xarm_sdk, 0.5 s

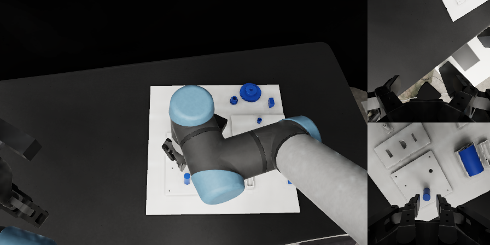R 420 -59 96, -1 0 -100, -65 -76 1, 28. L 330 249 317, 0 -2 -100, -66 -75 1, 85. Camera 116 16 900, 47 -9 -88, -20 -98 0
right.set_servo_cartesian([420.3, -58.8, 96.1, 179.7, 0.2, -40.4])
right.set_gripper_position(285)
left.set_servo_cartesian([330.4, 248.7, 316.6, 179.3, -0.9, -41.6])
left.set_gripper_position(850)

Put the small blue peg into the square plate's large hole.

right.set_servo_cartesian([441.7, -81.4, 95.1, 179.9, 0.0, -40.0])
right.set_gripper_position(286)
